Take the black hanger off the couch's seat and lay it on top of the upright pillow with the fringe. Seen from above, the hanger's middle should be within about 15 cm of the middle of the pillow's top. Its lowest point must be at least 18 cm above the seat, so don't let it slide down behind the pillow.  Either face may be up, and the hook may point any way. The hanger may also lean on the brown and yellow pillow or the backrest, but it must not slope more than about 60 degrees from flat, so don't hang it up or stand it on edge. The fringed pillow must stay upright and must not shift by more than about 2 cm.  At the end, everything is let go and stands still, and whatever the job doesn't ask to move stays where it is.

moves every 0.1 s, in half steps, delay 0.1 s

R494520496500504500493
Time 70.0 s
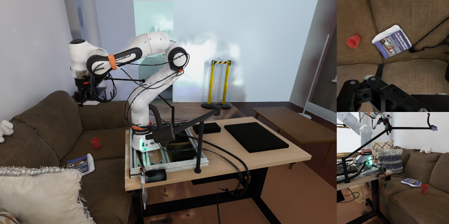C523 R384595492483596521490520402087e512526508

R486542494497506499493
R474578489495512498488
R462606483495516498494
R453632479494522496489
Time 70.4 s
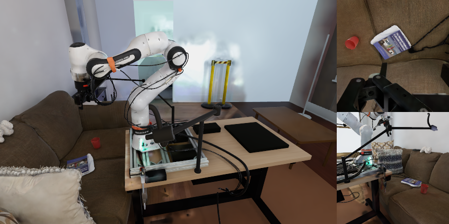C523 R381604491483597520485518403074e506523506

R446648478493524495494
R442656476490526494487
R442658474490526494493
R441660472489528492487
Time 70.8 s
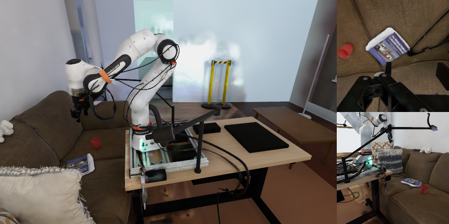C523 R375623489485597518476515404061e491515502

R441660472489528492493
R440662470489526492488
R437662469490526494493
R433662467489524492489
